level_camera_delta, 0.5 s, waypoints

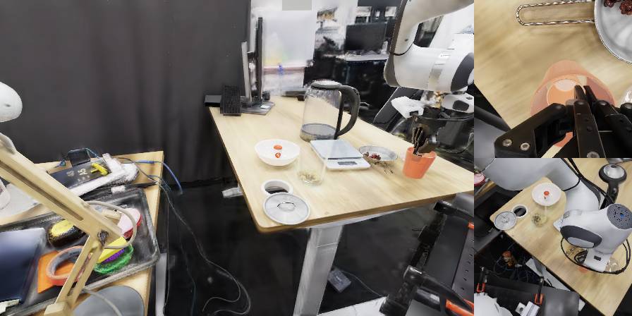R 569 354 643, 0 100 0, 30 0 95, 5. Camera 411, 0 48 88, 100 1 0

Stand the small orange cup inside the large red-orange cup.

R501500497500500500497
